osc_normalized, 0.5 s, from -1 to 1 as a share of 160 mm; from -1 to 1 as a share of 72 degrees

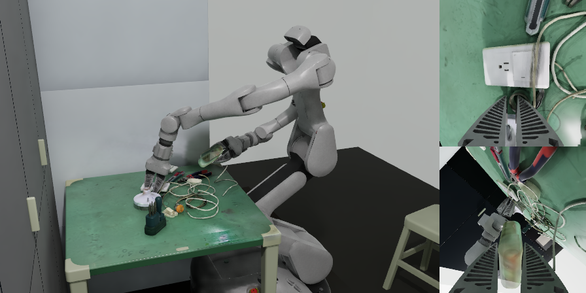R 347 -114 135, 87 50 -2, -36 61 -71, 49. L 648 -57 23, 29 -10 -95, -84 45 -31, 18. Camera 955 1693 877, -32 -88 -34, -94 34 0

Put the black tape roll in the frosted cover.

[0.000, 0.000, 0.000, 0.000, 0.000, 0.000, 0.35, 0.003, 0.003, -0.005, 0.000, 0.002, 0.001, 0.80]
